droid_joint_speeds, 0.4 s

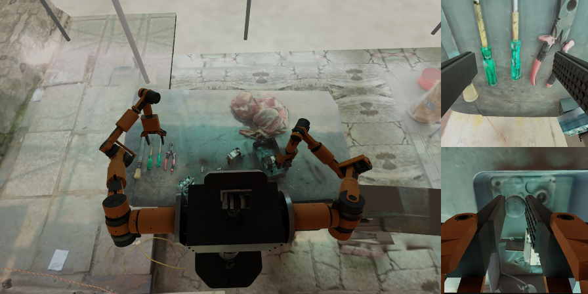R joints 151 -58 -135 -105 70 122 -137, 353 -293 77, 0 0 -100, -26 97 0, 20. L joints -144 -71 143 -63 -61 110 -34, 504 399 93, -35 0 -94, 1 -100 -1, 71. Camera -156 39 1322, 46 0 -89, -3 -100 -1

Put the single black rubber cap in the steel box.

[-0.16, -0.03, 0.03, 0.06, -0.20, -0.07, -0.14, 1.00, 0.00, 0.00, 0.00, 0.00, 0.00, 0.00, 0.00, 0.00]
